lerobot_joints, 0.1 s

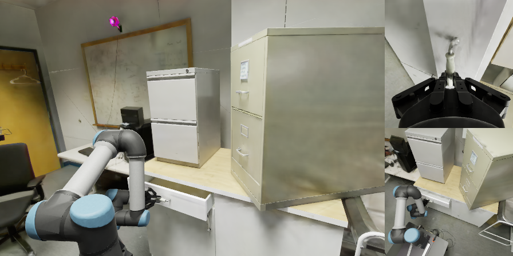R joints -153 -20 125 -248 -136 -74, 461 185 -83, 82 -39 -43, 47 2 88, 12. Camera -253 -555 592, 81 53 -24, 54 -84 -5
{"j1.pos": -153.2, "j2.pos": -19.7, "j3.pos": 125.0, "j4.pos": -247.7, "j5.pos": -135.7, "j6.pos": -73.8, "grip.pos": 14}

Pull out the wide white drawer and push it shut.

{"j1.pos": -154.4, "j2.pos": -20.3, "j3.pos": 123.0, "j4.pos": -245.7, "j5.pos": -134.6, "j6.pos": -74.8, "grip.pos": 0}
